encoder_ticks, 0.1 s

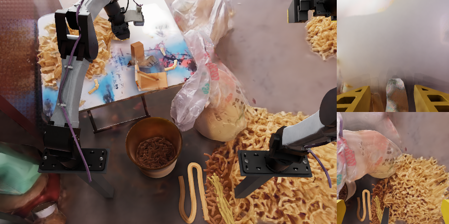R joints -12 77 99 -82 -5 -12, 279 -355 317, 50 -1 -87, 1 -100 2, 93. L joints -8 154 145 -67 6 70, 560 210 27, 23 -15 -96, -96 -21 -19, 39. Camera -244 0 718, 51 2 -86, 2 -100 -1
1913,2923,3170,1113,1991,1913,93,1953,3803,3701,1289,2122,2840,39

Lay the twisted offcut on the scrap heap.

1913,2923,3170,1113,1991,1913,93,1959,3807,3701,1283,2138,2818,39
